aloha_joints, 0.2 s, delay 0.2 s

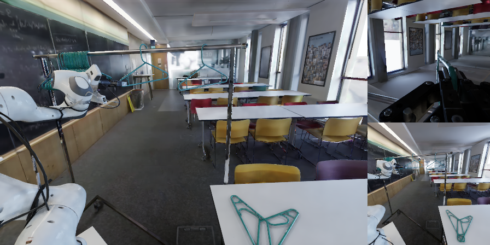R joints -37 -50 62 -120 -9 168 52, 501 413 677, 99 6 -16, -6 100 1, 9. Camera -49 -525 772, 71 64 -31, 66 -75 -3
[-0.637, -0.866, 1.074, -2.098, -0.156, 2.931, 0.911, 0.10]

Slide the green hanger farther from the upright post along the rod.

[-0.384, -0.615, 0.916, -2.241, -0.196, 3.240, 0.712, 0.00]
